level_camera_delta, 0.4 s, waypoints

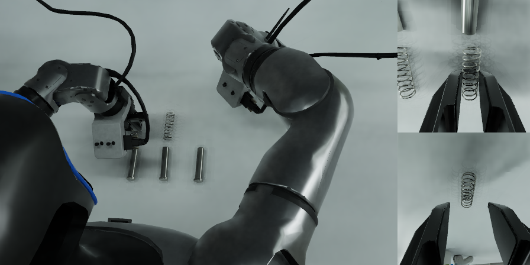R -24 662 370, 34 91 24, -60 1 80, 36. L -301 692 298, -1 100 -2, -100 -1 7, 15. Camera 708, -23 90 36, 97 25 0

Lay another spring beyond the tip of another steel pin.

R500500500500500500501 L502499501500501500485
